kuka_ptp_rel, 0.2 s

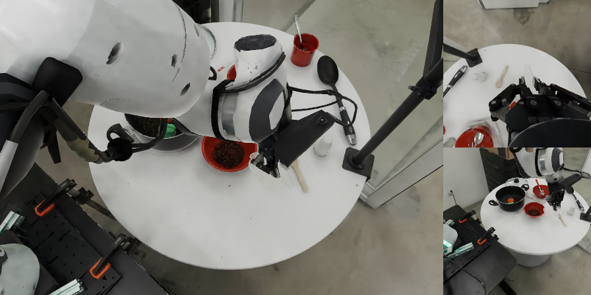R joints -33 38 10 -111 -50 145 -64, 559 -283 182, -4 -35 -93, -99 14 -1, 27. Camera 248 -368 871, 34 30 -89, 64 -77 -1

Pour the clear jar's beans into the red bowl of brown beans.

PTP_REL {A1 -8.04, A2 1.61, A3 3.56, A4 -1.52, A5 9.20, A6 3.11, A7 -0.03}
GRIP(0.2)
